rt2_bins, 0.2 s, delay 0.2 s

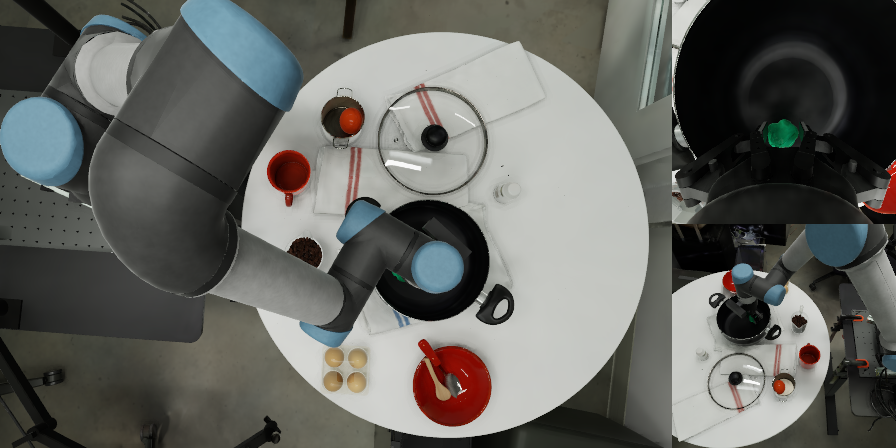R 588 -121 68, 0 0 -100, 80 -60 0, 49. Camera 438 -129 1058, -1 8 -100, 99 10 0

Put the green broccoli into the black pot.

0 128 128 127 128 127 128 212
